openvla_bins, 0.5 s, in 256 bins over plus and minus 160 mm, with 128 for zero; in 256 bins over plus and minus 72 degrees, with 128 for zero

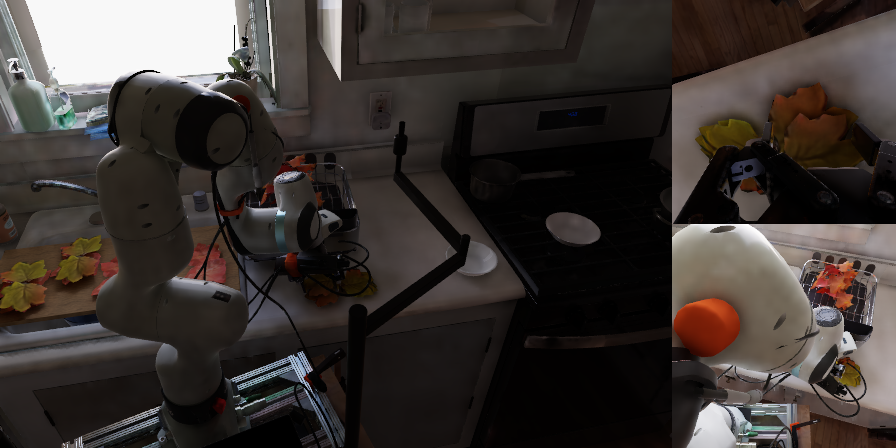R -37 165 1267, 18 78 60, -98 7 20, 77. Camera 936, 1 -79 -61

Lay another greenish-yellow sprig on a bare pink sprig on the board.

128 128 128 128 128 128 130
